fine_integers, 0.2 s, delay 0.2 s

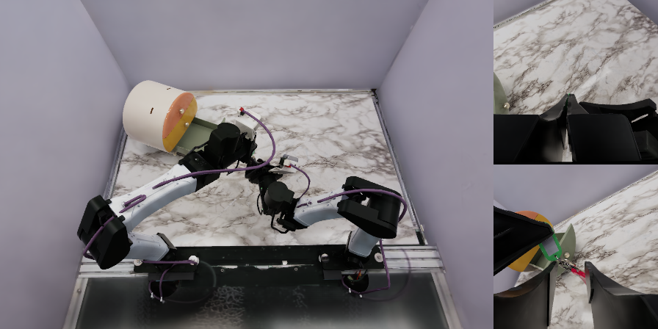R 285 5 187, 99 11 4, 12 -82 -56, 39. L 305 15 248, 72 -59 -37, -61 -79 6, 2. Camera -173 44 954, 50 -1 -87, -2 -100 0
28453,509,18708,-18313,4514,-18384,3933,30471,1483,24770,21963,-7059,14516,241

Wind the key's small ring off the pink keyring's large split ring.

28411,663,18755,-18276,4455,-18339,3964,30582,1349,25109,21872,-6977,14629,0
